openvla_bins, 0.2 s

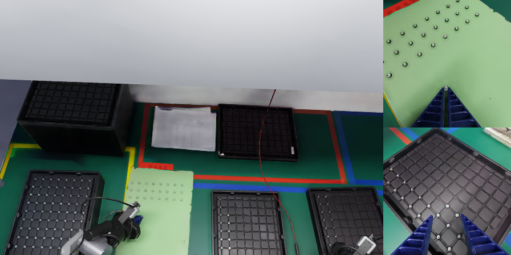R 575 444 1140, 47 -9 88, 73 60 -32, 47. L -208 367 1273, 45 -11 89, 75 59 -31, 8. Camera 1302, 2 -50 -87

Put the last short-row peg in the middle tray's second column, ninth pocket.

128 128 128 128 128 128 116 131 127 125 128 129 129 0
